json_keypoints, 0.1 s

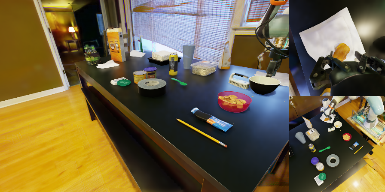R 323 -499 15, 0 2 -100, 0 100 2, 88. Camera 170 513 330, 71 -53 -45, -62 -78 -7
{"arm": {"points": [322.9, -501.5, 135.2, 322.3, -552.5, 13.9, 322.7, -444.6, 16.5]}}

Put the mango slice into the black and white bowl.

{"arm": {"points": [326.5, -506.1, 128.6, 326.4, -557.4, 8.7, 326.6, -455.4, 8.5]}}
